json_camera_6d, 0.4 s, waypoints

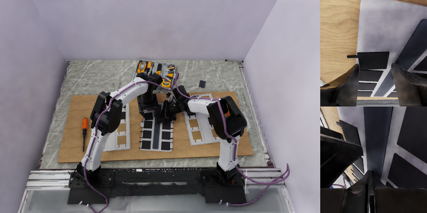R -9 76 1035, -76 31 57, 65 39 65, 0. L -60 42 1047, -2 50 86, 99 -14 10, 51. Camera 964, 2 -50 -86
{"right": {"position": [-0.009, 0.076, 1.035], "rotation": [0.020, -0.867, 0.498, 0.654, 0.388, 0.649], "gripper": 0.000}, "left": {"position": [-0.060, 0.042, 1.047], "rotation": [-0.168, -0.853, 0.494, 0.986, -0.136, 0.101], "gripper": 0.051}}

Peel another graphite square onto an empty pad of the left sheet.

{"right": {"position": [-0.004, 0.079, 1.042], "rotation": [0.029, -0.867, 0.497, 0.680, 0.382, 0.626], "gripper": 0.000}, "left": {"position": [-0.064, 0.053, 1.053], "rotation": [-0.169, -0.842, 0.513, 0.985, -0.124, 0.121], "gripper": 0.051}}
